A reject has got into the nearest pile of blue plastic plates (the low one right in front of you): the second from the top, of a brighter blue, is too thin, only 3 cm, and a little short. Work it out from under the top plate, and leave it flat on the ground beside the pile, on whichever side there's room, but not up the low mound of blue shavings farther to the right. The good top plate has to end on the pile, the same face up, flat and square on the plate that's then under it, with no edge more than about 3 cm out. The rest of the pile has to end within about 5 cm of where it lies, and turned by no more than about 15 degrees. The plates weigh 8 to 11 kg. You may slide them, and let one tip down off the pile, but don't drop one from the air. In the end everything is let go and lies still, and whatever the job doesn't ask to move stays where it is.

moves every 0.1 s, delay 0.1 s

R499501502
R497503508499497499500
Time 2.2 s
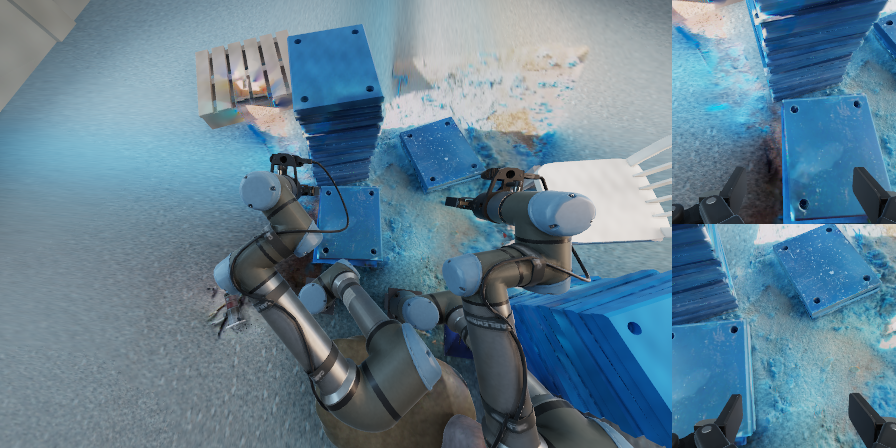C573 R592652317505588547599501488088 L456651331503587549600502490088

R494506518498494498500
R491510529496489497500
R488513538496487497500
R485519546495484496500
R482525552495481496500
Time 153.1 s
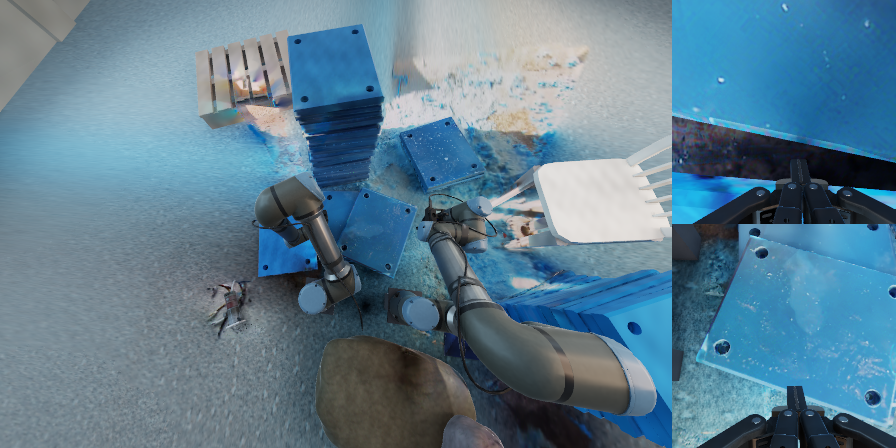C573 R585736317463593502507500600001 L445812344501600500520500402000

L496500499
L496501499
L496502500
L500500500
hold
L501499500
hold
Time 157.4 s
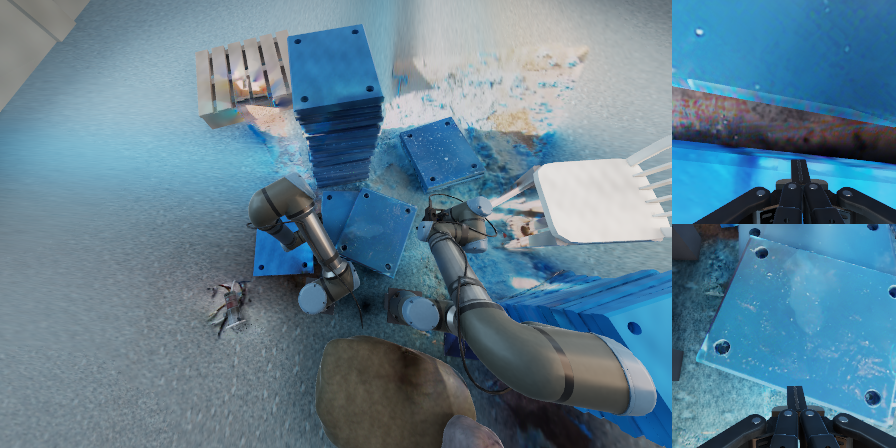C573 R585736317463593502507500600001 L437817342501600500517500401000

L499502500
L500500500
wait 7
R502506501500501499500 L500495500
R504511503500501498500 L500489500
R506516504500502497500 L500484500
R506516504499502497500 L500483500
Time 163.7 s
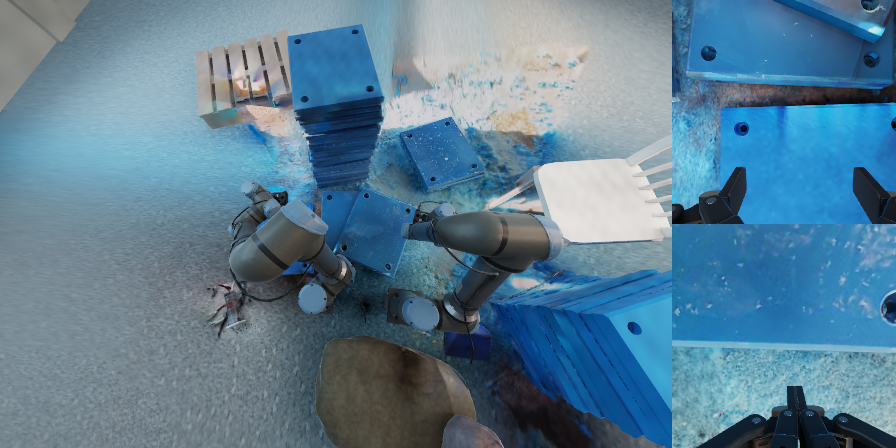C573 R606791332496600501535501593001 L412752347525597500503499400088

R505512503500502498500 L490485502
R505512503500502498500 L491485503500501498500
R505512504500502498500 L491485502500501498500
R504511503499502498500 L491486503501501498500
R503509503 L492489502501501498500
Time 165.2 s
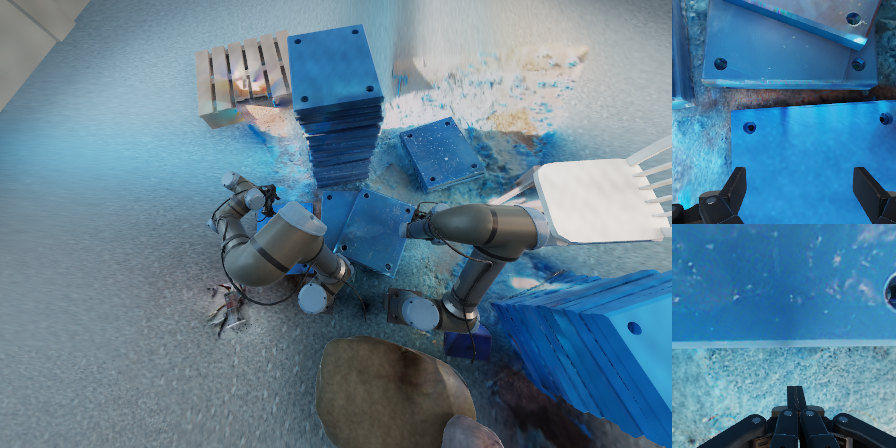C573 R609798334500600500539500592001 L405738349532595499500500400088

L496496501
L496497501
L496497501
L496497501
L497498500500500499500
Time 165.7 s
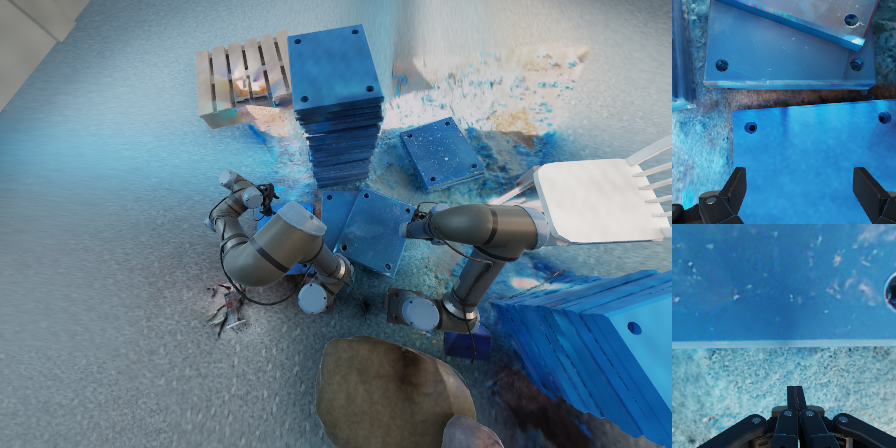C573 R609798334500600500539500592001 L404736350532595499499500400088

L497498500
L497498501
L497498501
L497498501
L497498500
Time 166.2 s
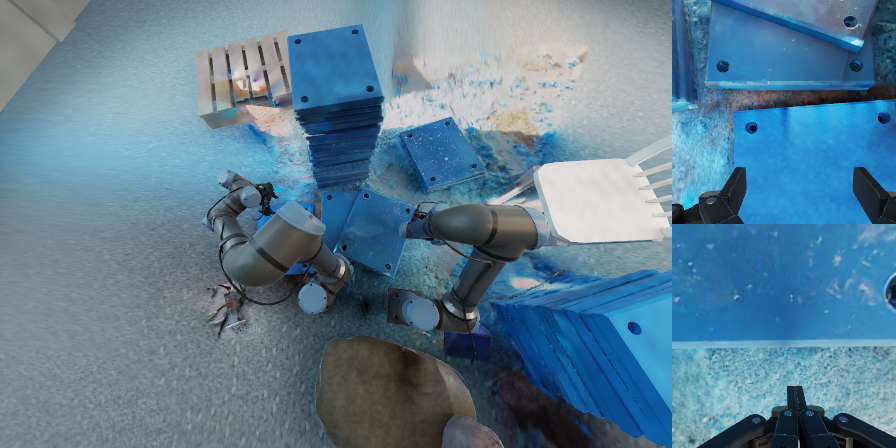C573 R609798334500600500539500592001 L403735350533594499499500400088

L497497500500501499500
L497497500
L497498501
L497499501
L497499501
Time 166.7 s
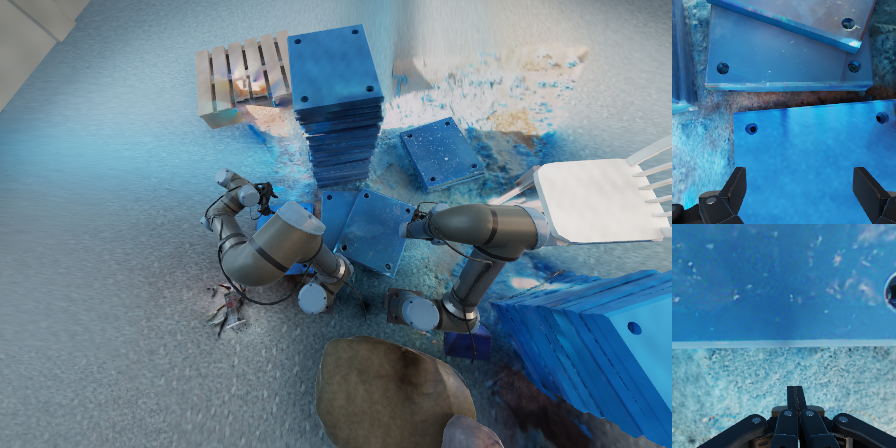C573 R609798334500600500539500592001 L402734350534594499498500400088

L498500500
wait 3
R500503500
R500507500
R499511500
R499512501
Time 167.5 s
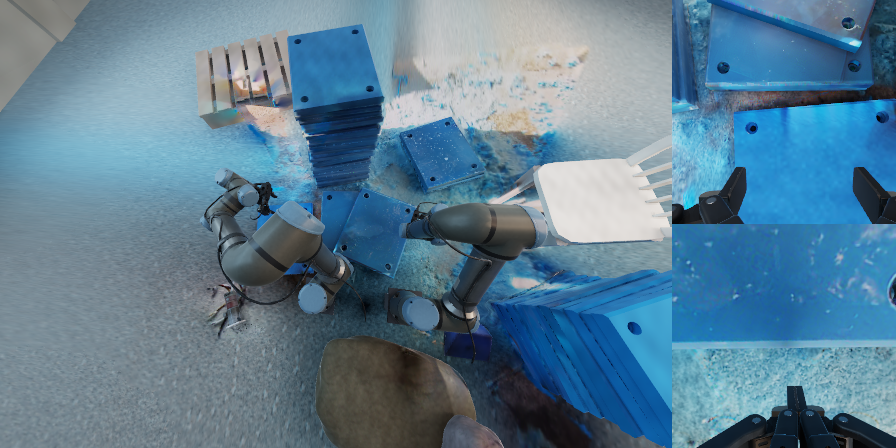C573 R609799333500600500539500592001 L402734350534594499498500400088

R498513501
R499513501
R499514500
R499514501
R499514501
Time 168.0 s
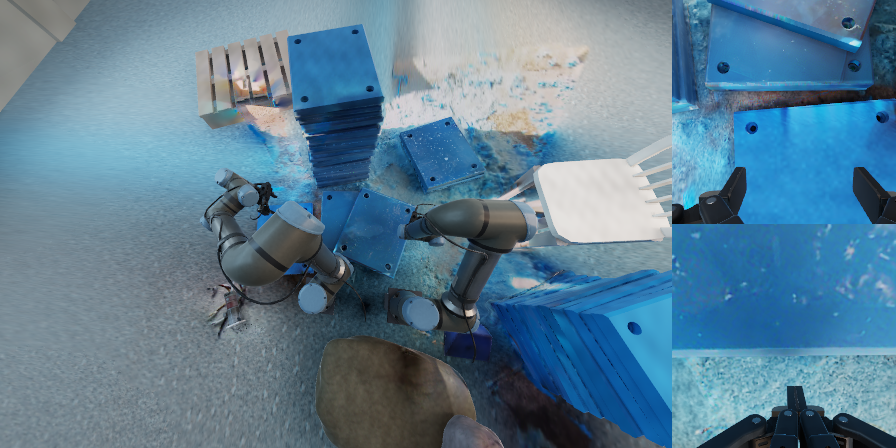C573 R608805334500600500539500592001 L402734350534594499498500400088

R498513501
R499513500
R498512501501500499500
R498509501
R498507502
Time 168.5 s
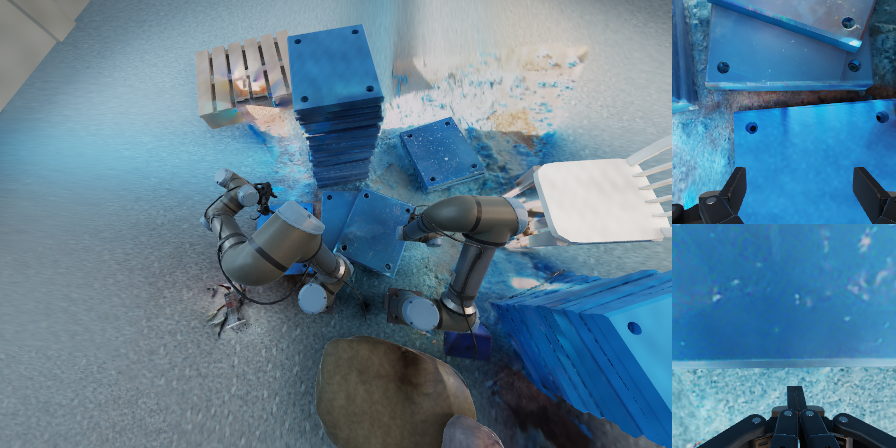C573 R607811334500600500539500592001 L402734350534594499498500400088

R498504501
R497502502
R496499502
R496499502
R497499503
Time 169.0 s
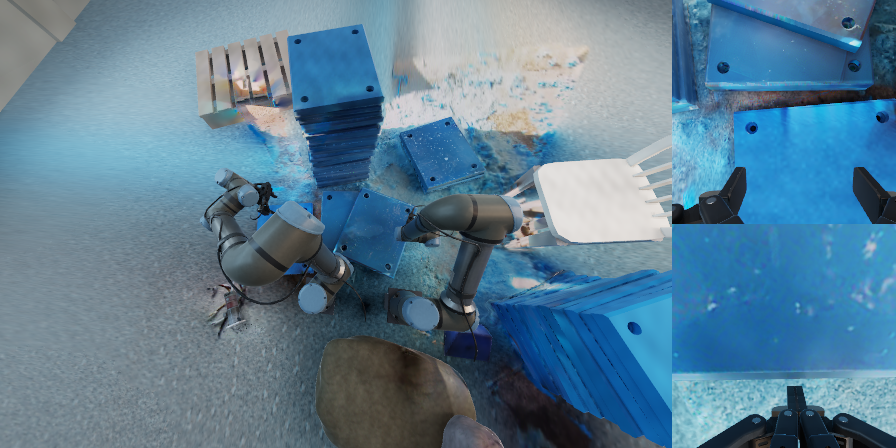C573 R606812334501600500539499592001 L402734350534594499498500400088

R497499503
R497499503
R496499502
R496499503
R497499503
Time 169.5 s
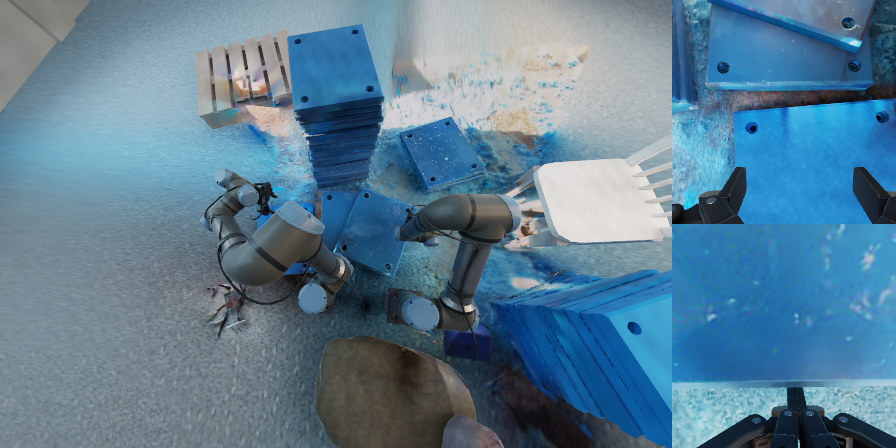C573 R605812335501600500539499592001 L402734350534594499498500400088

R497499503
R497499503
R496499503
R496499503
R496499503
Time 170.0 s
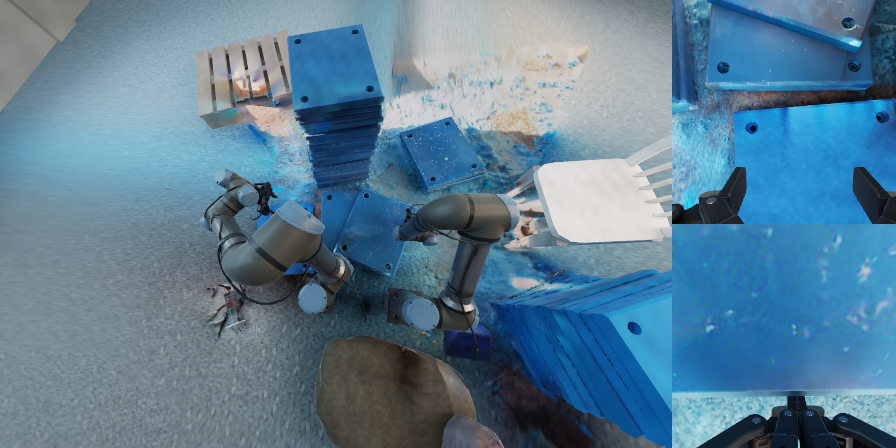C573 R603812336501600500539499592001 L402734350534594499498500400088

R495499504
R493499505
R492499506500499501500
R492499505
R492499505500498501500
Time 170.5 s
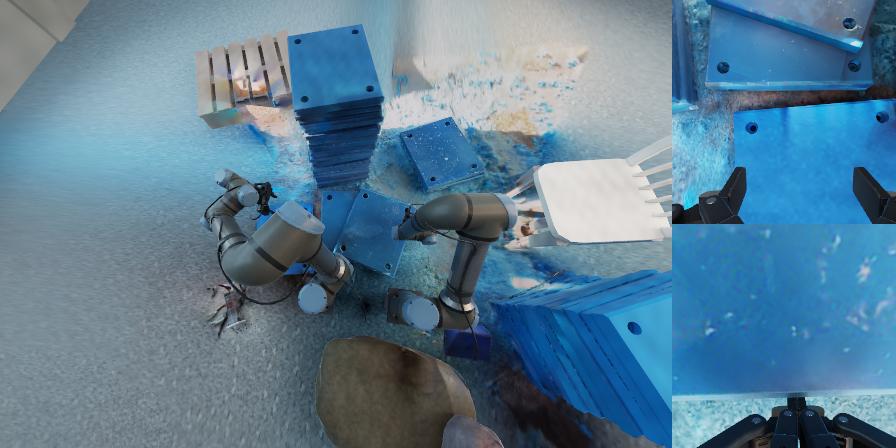C573 R602812337501600500539500592001 L402734350534594499498500400088

R492498506
R491498506501498501500
R488498508501497501500
R490498506
R486498509501497501500
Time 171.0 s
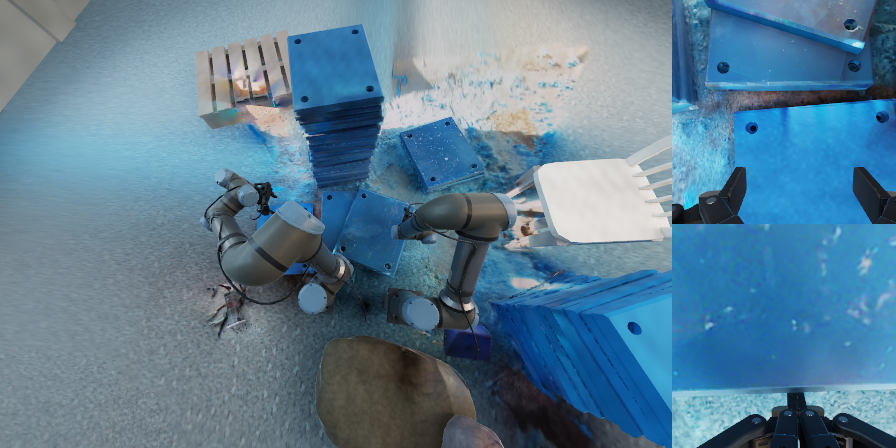C573 R601812338501600500538500593001 L402734350534594499498500400088

R491498506
R486498508501497501500
R491498506
R492498506
R492498506500499501500
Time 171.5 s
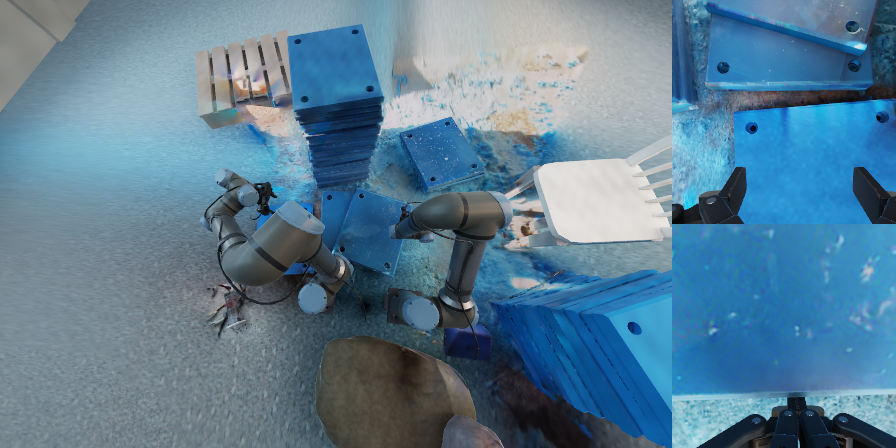C573 R598812340501600500535500594001 L402734350534594499498500400088

R492498506500498501500
R492498506
R492498506
R492498506501499501500
R492499506
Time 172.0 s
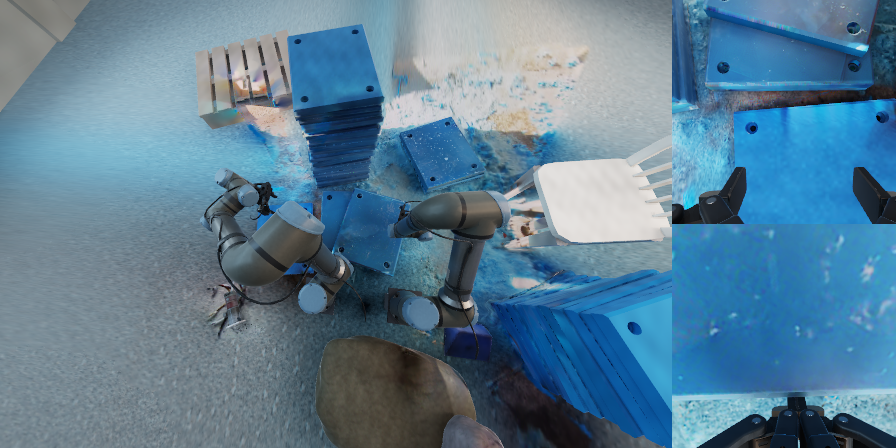C573 R596812341501600499534500594001 L402734350534594499498500400088

R491499507501498501500
R491499506
R492499505
R494499504
R494500504500498501500
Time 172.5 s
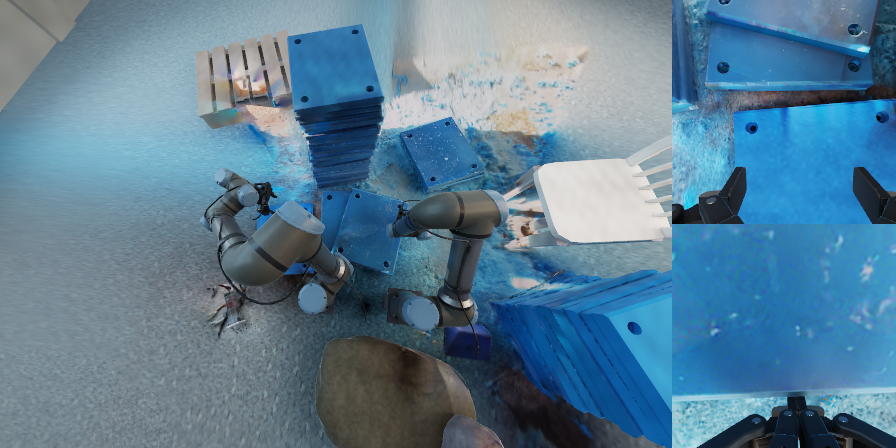C573 R593812343501600500532500595001 L402734350534594499498500400088

R494500504
R493500504
R495500503
R495500503
R495501503
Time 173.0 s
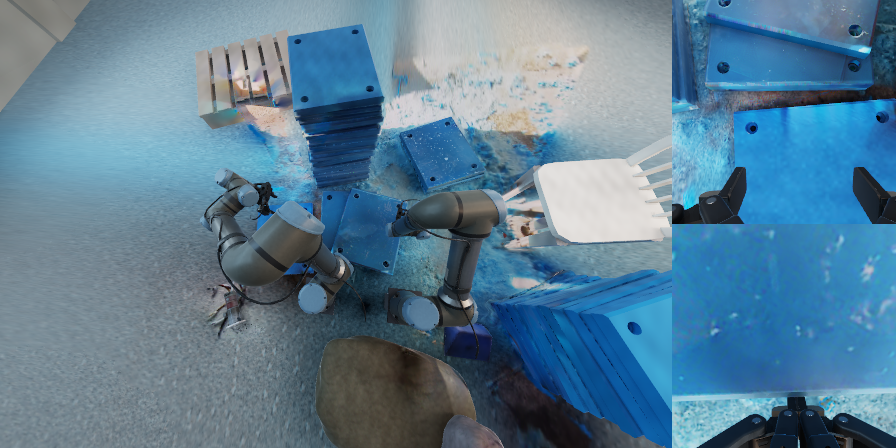C573 R592812344501600500531500595001 L402734350534594499498500400088

R494501503
R494501503501499501500
R495501503
R495499503
R494498503500499500500
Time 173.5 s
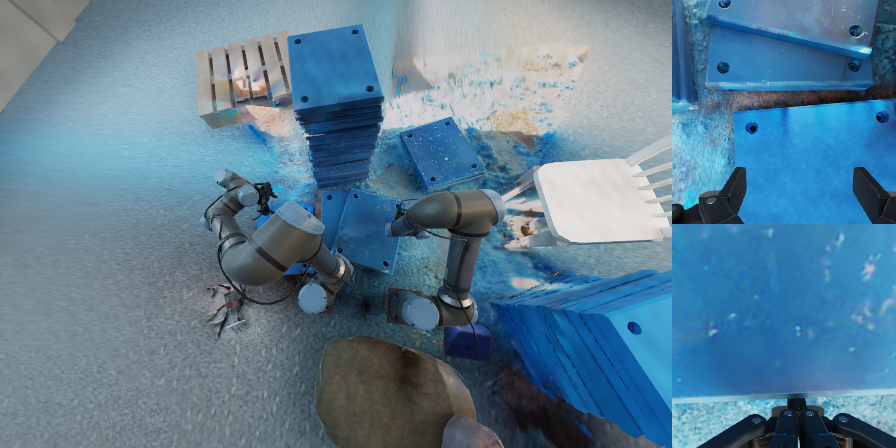C573 R592813345501600500530500595001 L402734350534594499498500400088

R494497503
R494496504
R496497503
R496498503
R497499503
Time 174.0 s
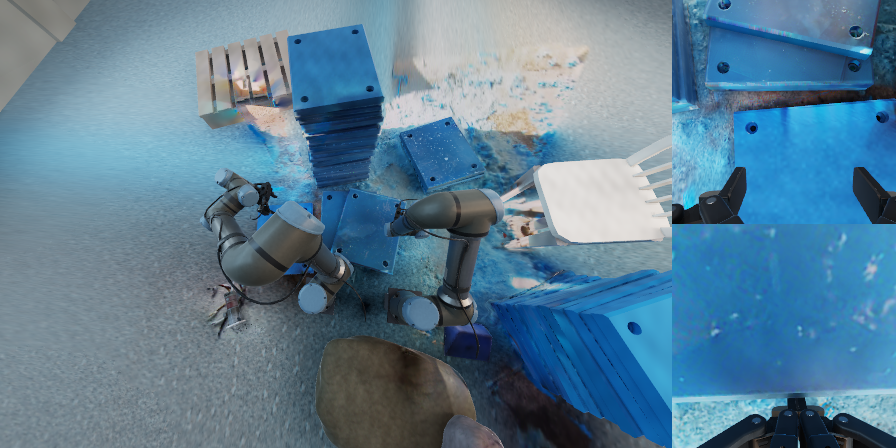C573 R591813345501600499530500596001 L402734350534594499498500400088

R497500503
R500500500500500500500
hold
R501499499
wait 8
R499499501
R497499502
R495500502500499500500
R494500503
R493500504500498501500
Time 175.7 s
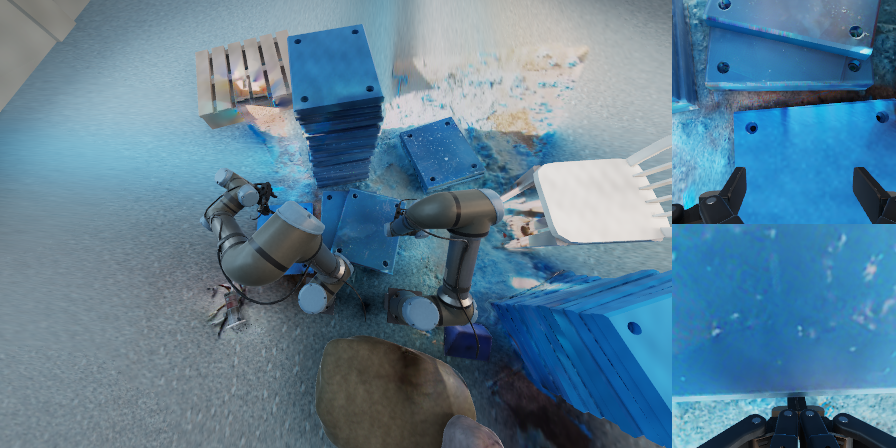C573 R591812345502600499529500596001 L402734350534594499498500400088

R491500504
R490500504500498501500
R490500504
R491500504501498501500
R491500504
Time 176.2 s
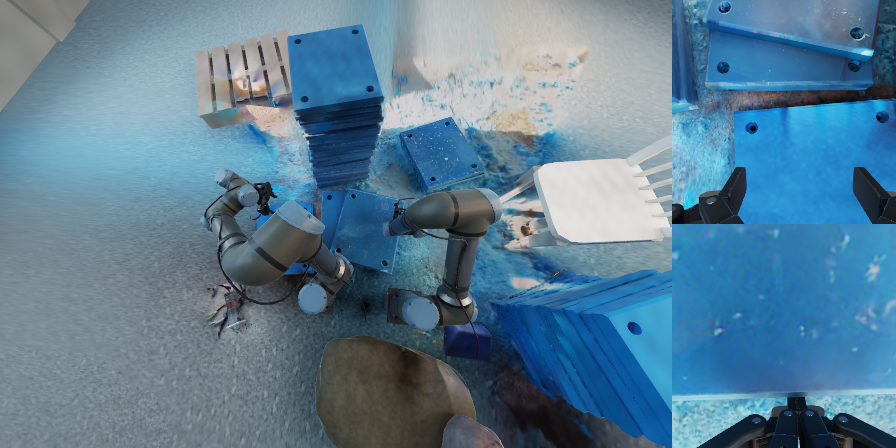C573 R588812346502600499527500596001 L402734350534594499498500400088

R490500504
R490501504500498501500
R491501504
R491501504
R491500503500498501500
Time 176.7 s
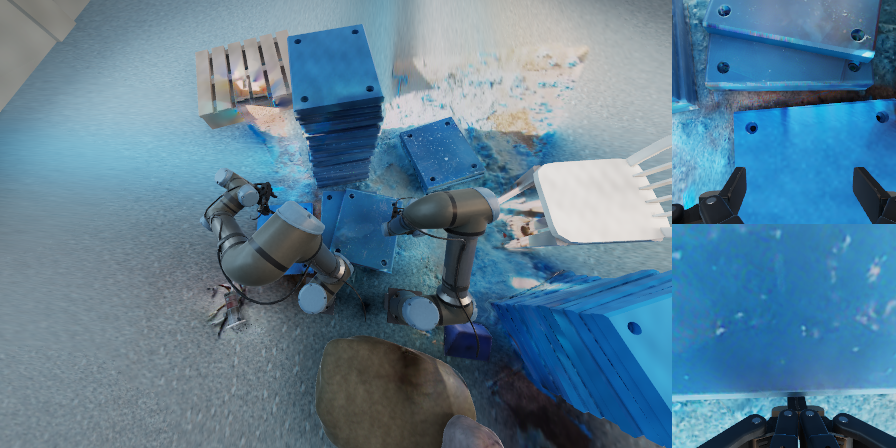C573 R586812347502600500525500597001 L402734350534594499498500400088

R490500503
R490501503
R490501504500498501500
R491500504
R491500503
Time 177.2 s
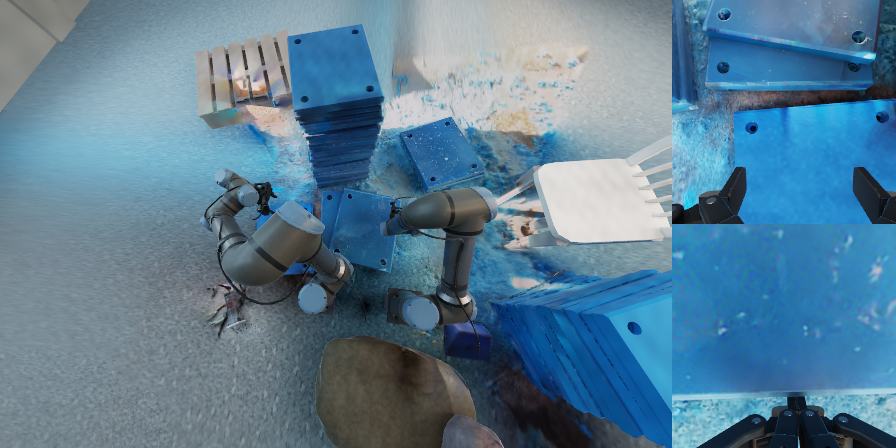C573 R584812348501600500523500597001 L402734350534594499498500400088

R490500503
R490500504500498501500
R490500504
R491500504
R490500504501498501500
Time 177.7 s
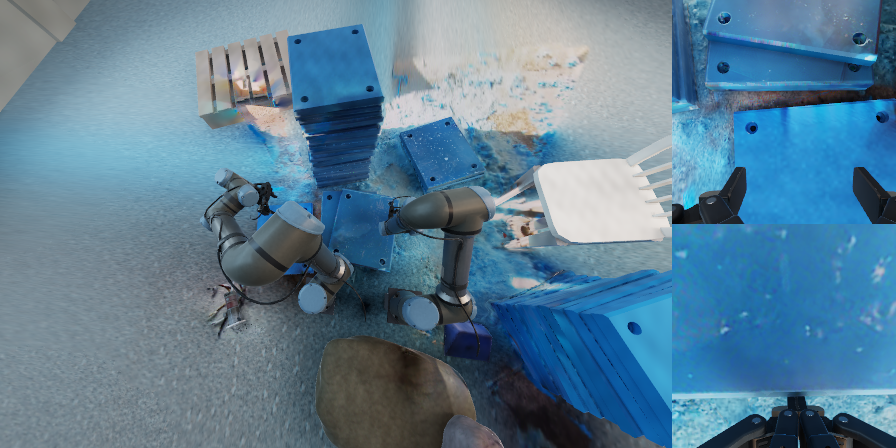C573 R581812349501600499521500598001 L402734350534594499498500400088

R491500504
R490501504
R491501503500499501500
R490501503
R490500503500498501500
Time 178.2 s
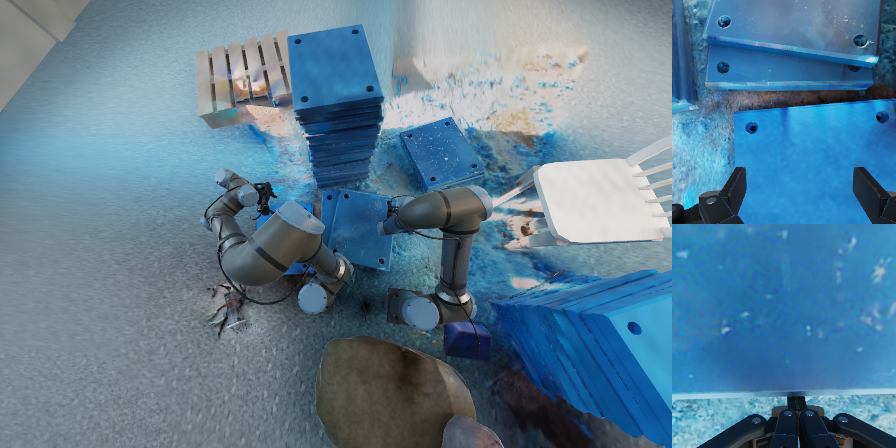C573 R579812350501600500520500598001 L402734350534594499498500400088

R490500503
R490500503500498501500
R491500504
R490500504500498501500
R490500504
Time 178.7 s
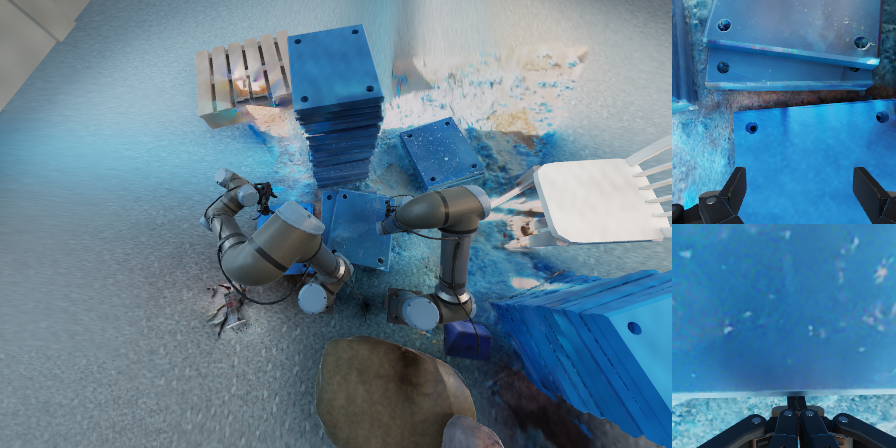C573 R577812351501600500518500598001 L402734350534594499498500400088

R490500504500498501500
R491500504
R491500504500498501500
R491500504
R491501504
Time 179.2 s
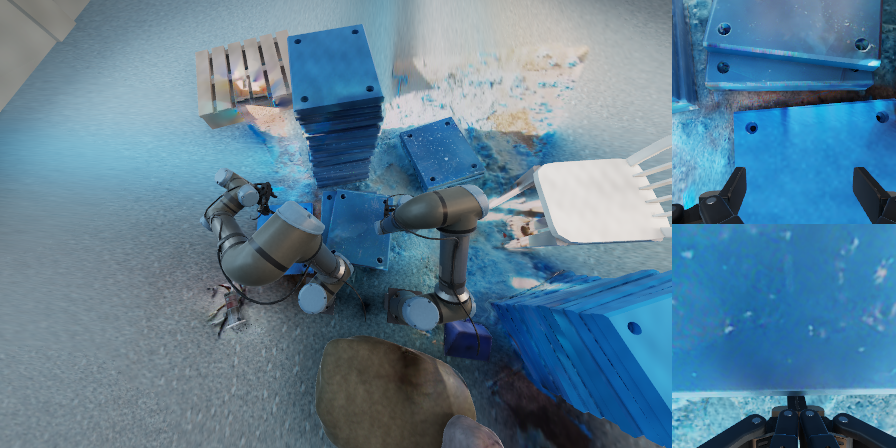C573 R574812352501600500516500599001 L402734350534594499498500400088

R491501505500498501500
R491501505
R491500505
R492500505500498501500
R492500505
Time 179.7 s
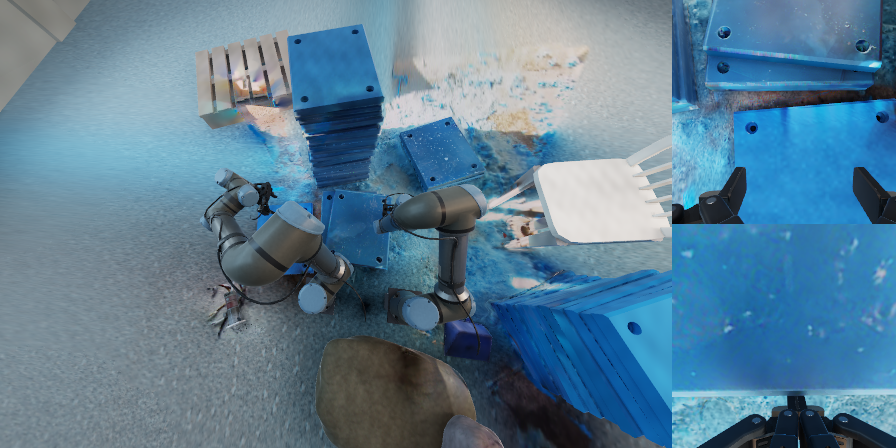C573 R572812354500600500514500599001 L402734350534594499498500400088

R492500505
R491500505500499500500
R491501505500498500500
R492501505
R492501505
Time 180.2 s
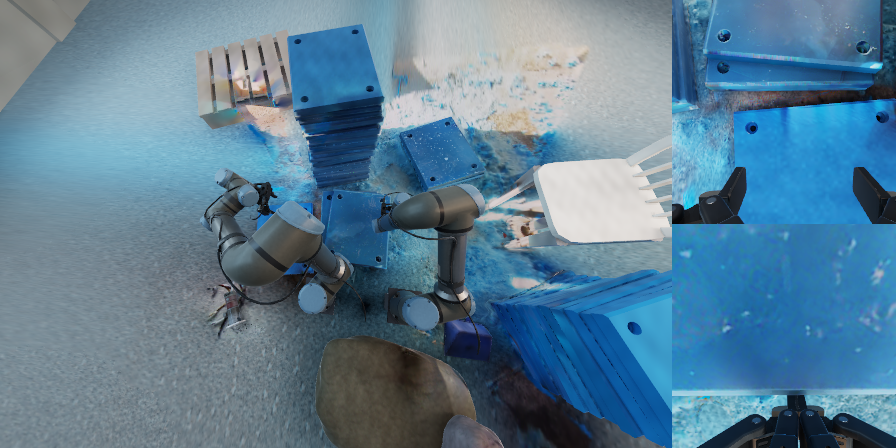C573 R570811355501600500511500599001 L402734350534594499498500400088

R492500505500499501500
R489500507
R491500505500498501500
R492501505
R493501504
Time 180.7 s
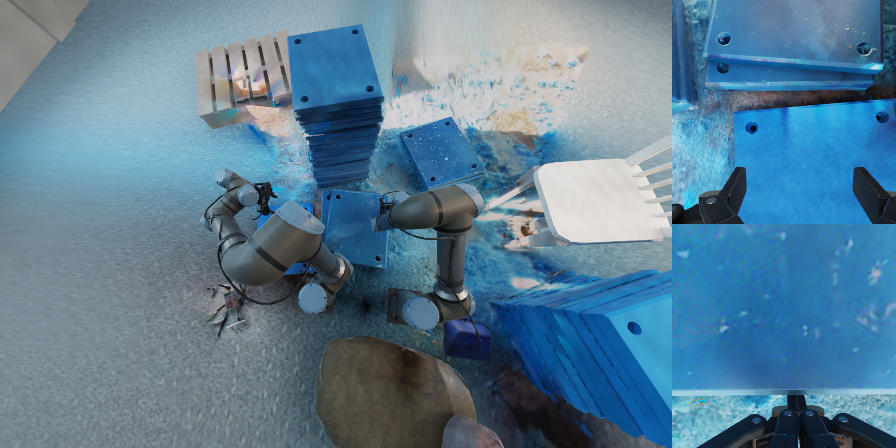C573 R568811357501600500510500600001 L402734350534594499498500400088

R494502503
R493501503501499501500
R493502503
R493501503
R494502503500498501500
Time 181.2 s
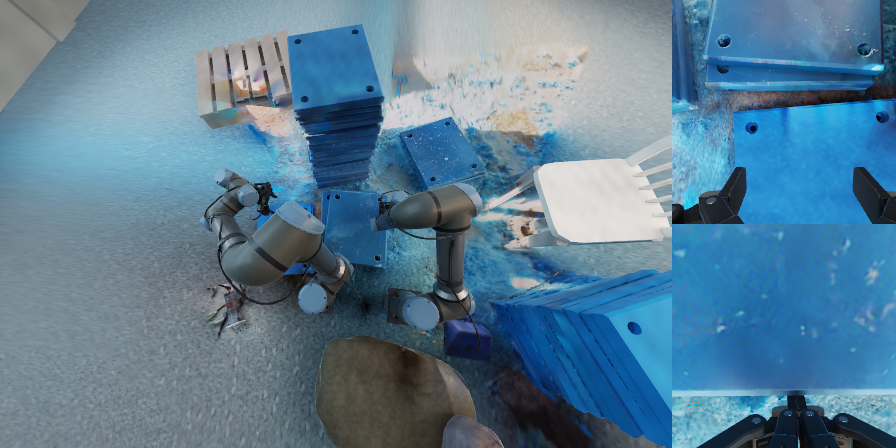C573 R567811358501600500509500600001 L402734350534594499498500400088

R494502503
R493502503
R494502502
R494501502
R494500502
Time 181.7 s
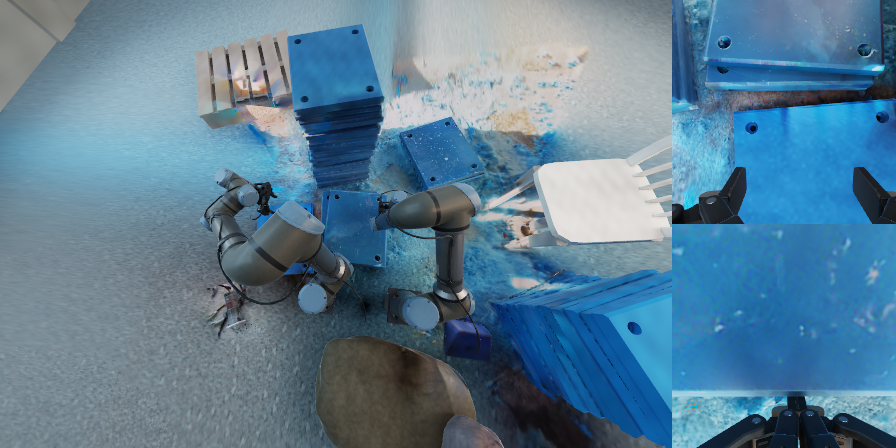C573 R566812359500600500508500600001 L402734350534594499498500400088

R494498502
R493498503
R494498502
R495499503
R496500502
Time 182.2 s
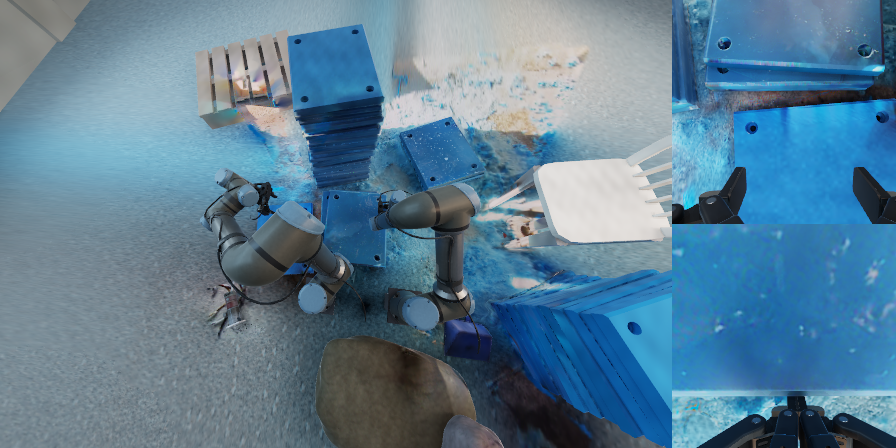C573 R566812359500600500508500600001 L402734350534594499498500400088

R496501502
R500500500500500500500
hold
R501500499
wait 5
R501500498
R502501495
R502502492500501500500
R502502490
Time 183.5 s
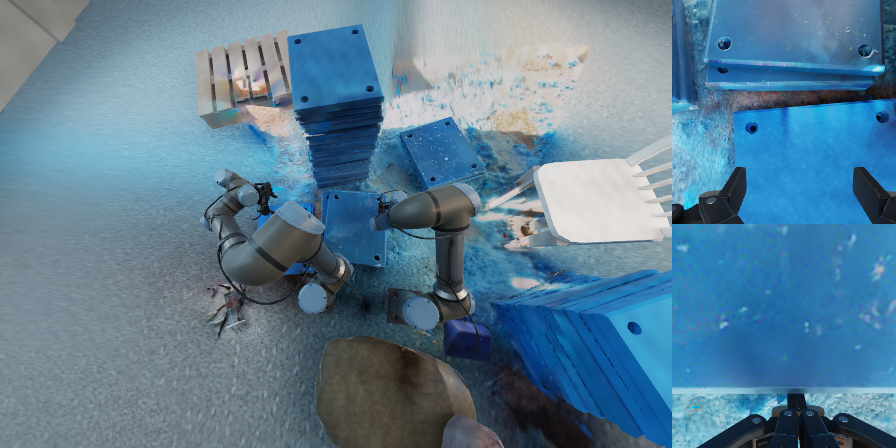C573 R566812358500600500507500600001 L402734350534594499498500400088

R502502487
R501502485
R499501484
R498500484
R498500488
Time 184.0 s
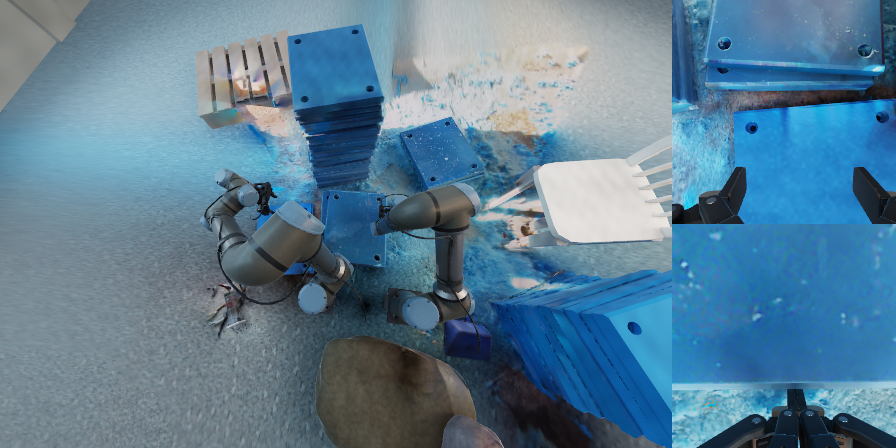C573 R567813352500600500508500600001 L402734350534594499498500400088

R498501488
R498501487
R498501487
R498500488
R498500487
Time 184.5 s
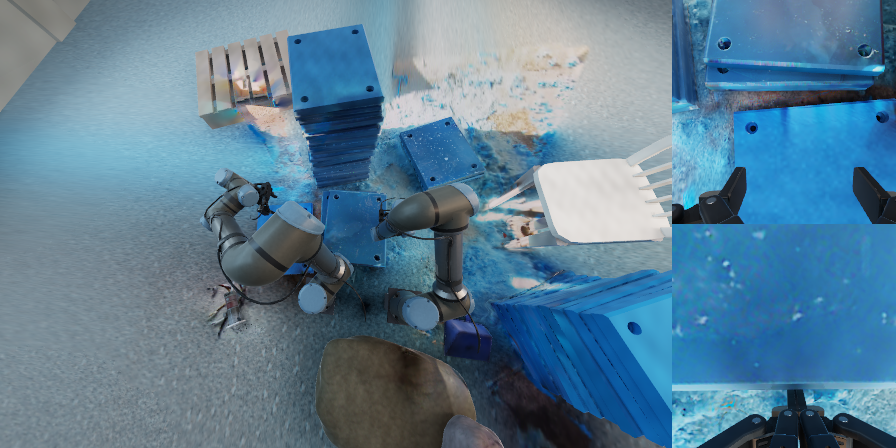C573 R567813346500600500508500600001 L402734350534594499498500400088

R498500487
R497500489
R497500491
R496500494
R496500498
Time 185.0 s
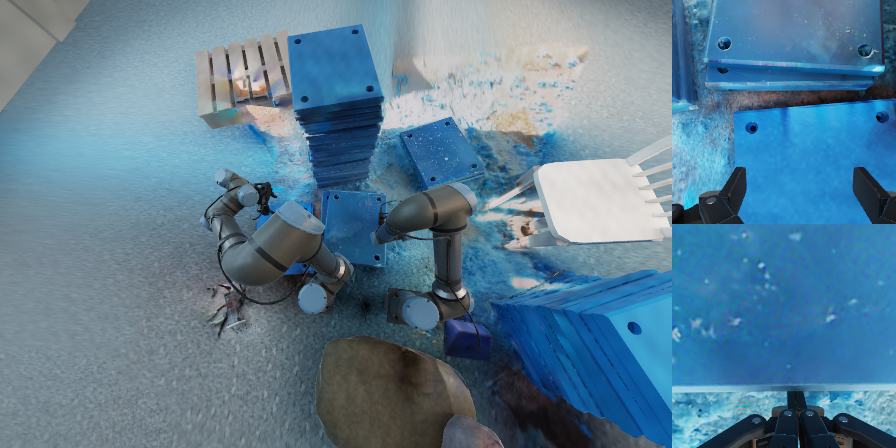C573 R566813341501600500508500600001 L402734350534594499498500400088

R495500502
R495500503
R495500504
R495500504
R495500504500499500500
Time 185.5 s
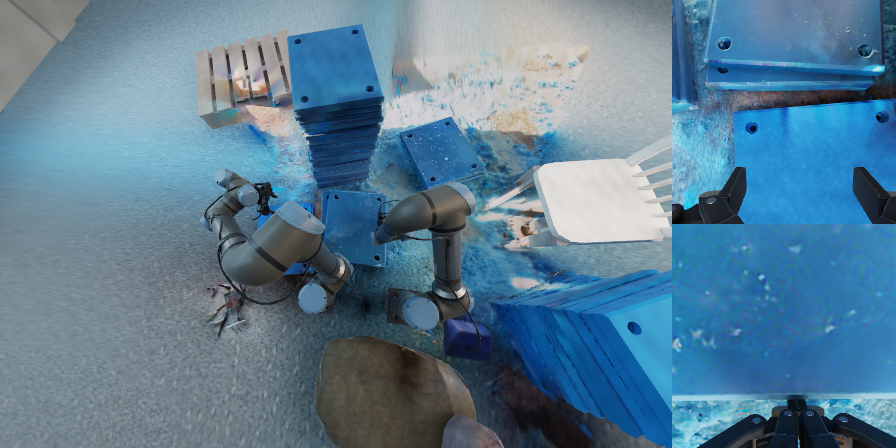C573 R564813342501600500508500600001 L402734350534594499498500400088

R494500505
R493500506
R492500506
R492500506500499501500
R492500505
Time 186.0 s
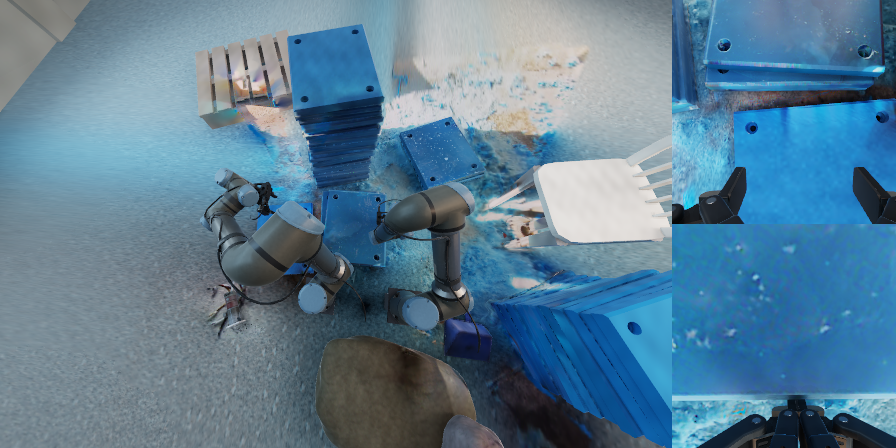C573 R563813343501600500508500600001 L402734350534594499498500400088

R492500505
R492500505500498501500
R491500506
R492500506
R491500506
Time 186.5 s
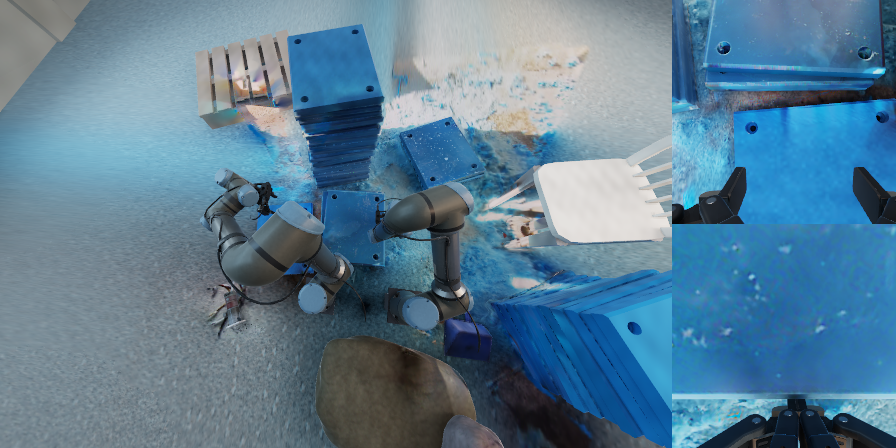C573 R562813345501600500506500600001 L402734350534594499498500400088

R492501505
R492501505
R492501505
R492500505500499501500
R491500505
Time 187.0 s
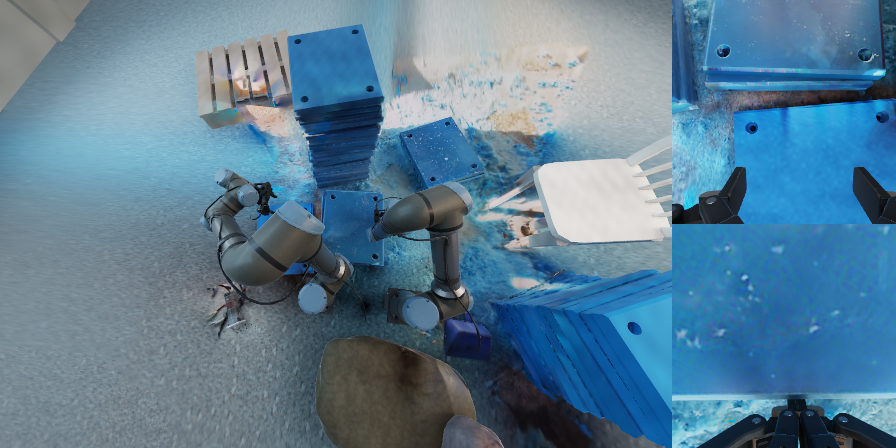C573 R560813347501600500506500600001 L402734350534594499498500400088

R489500508
R491500505500499501500
R486500509
R492501504
R488502507
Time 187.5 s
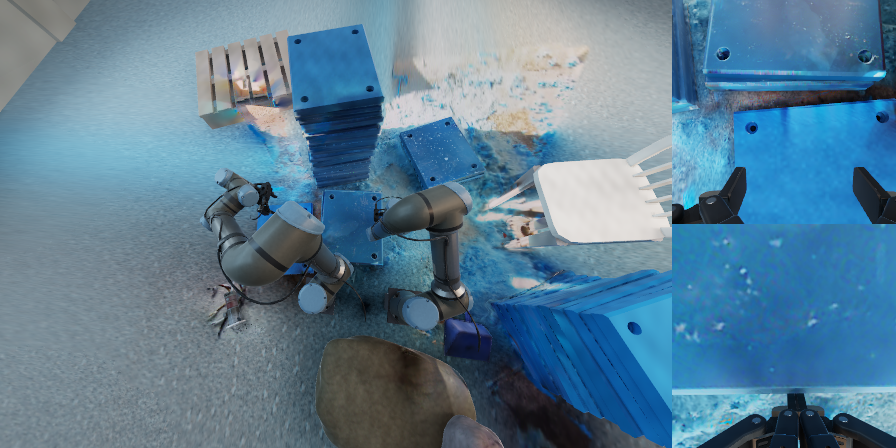C573 R559812348501600500505500600001 L402734350534594499498500400088

R493502502500499501500
R490503506
R493501502
R490503504
R492502502
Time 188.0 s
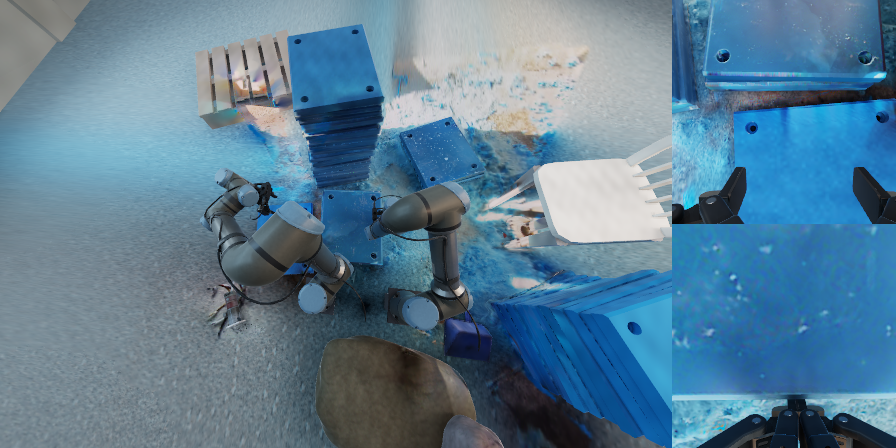C573 R557813350501600500504500600001 L402734350534594499498500400088

R490503504500499501500
R493502501
R490504503
R494501501
R492501503
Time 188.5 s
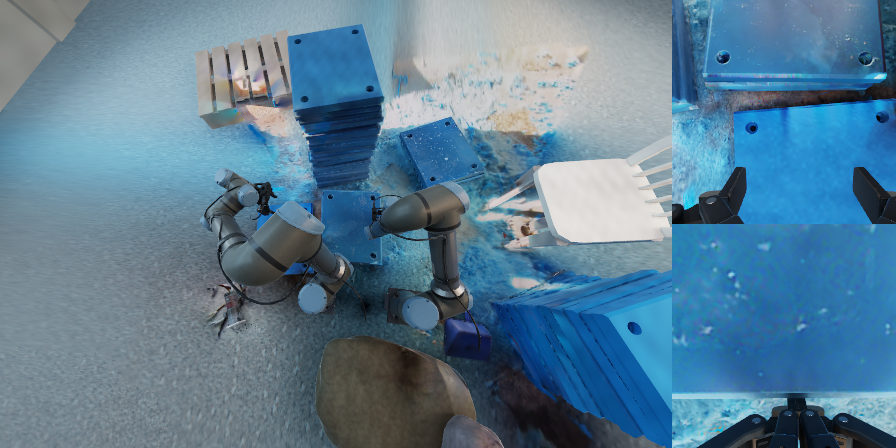C573 R556813351500600500503500600001 L402734350534594499498500400088

R493499502
R491499504
R494499501
R491500503
R496501501
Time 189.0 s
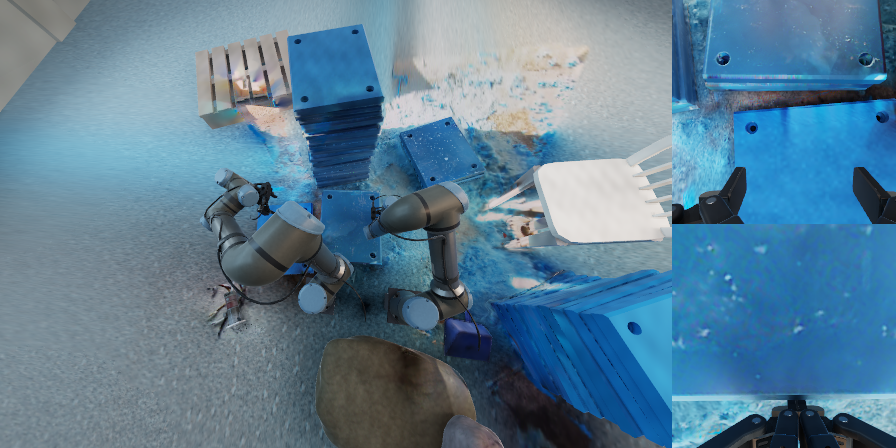C573 R556813351501600500503500600001 L402734350534594499498500400088

R493501502
R500500500
R500500500
R503500498
R502500499
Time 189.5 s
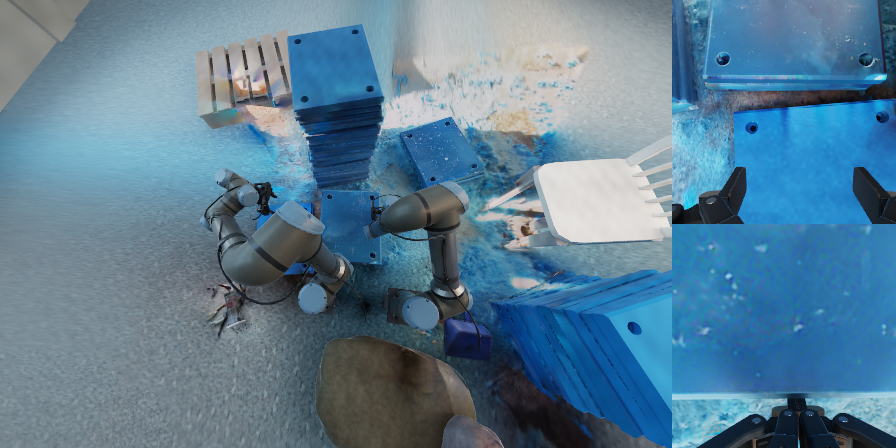C573 R556813351500600500503500600001 L402734350534594499498500400088

hold
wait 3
R505494500
R509488500
R517470499500500502500
R521456498500500504500
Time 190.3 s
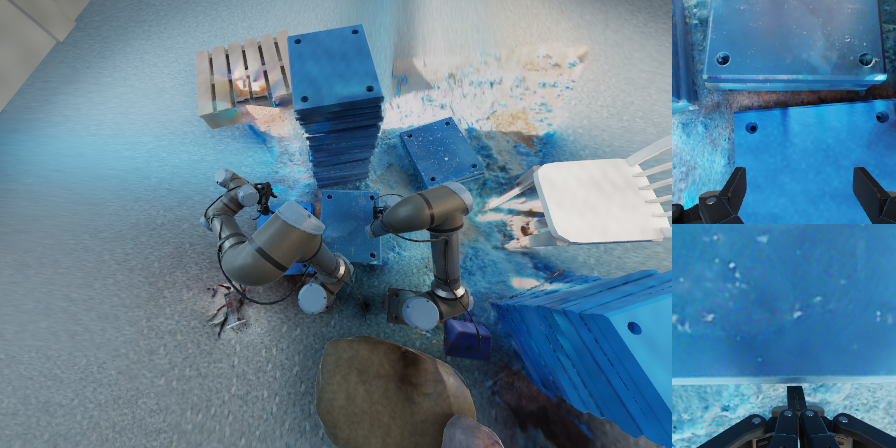C573 R558810351500600500503500600001 L402734350534594499498500400088

R525445499500500506500
R525444499500500507500
R525444499500500507540
R524443499500500507540
R524444499500499507540
